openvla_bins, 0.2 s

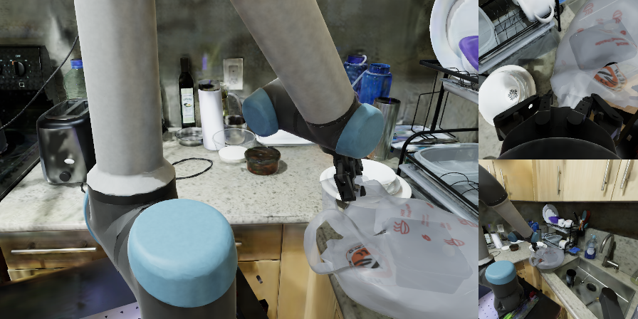R 242 63 735, 41 85 32, -41 49 -77, 14. Camera 511, 0 -90 -44

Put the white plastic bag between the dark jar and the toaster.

125 120 123 128 128 128 1
